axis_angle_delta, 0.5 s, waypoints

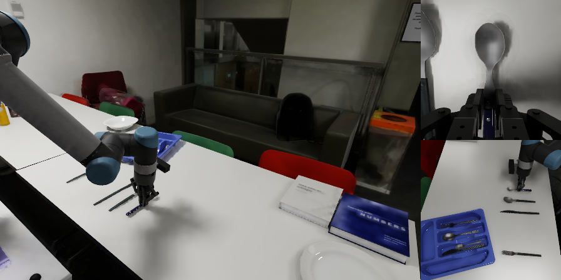R 471 -228 26, 0 18 -98, 0 -98 -18, 11. Camera 10 -835 616, 75 51 -41, 57 -82 3

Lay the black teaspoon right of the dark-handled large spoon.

position: -0.1 -0.1 0.0; rotation: 0.99 -0.16 -0.05 0.1; gripper: 2.4
